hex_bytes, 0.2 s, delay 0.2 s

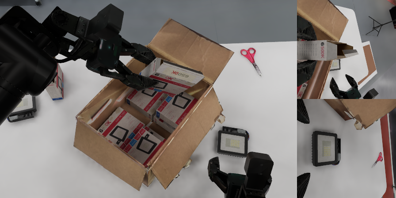R 244 791 241, 13 64 76, 99 0 -17, 94. L 16 566 375, 79 62 0, -12 16 -98, 37. Camera 838, 0 88 48, 100 0 0

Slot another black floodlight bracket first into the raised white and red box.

8028078638008008000007767DE7A97C480E76FC9E
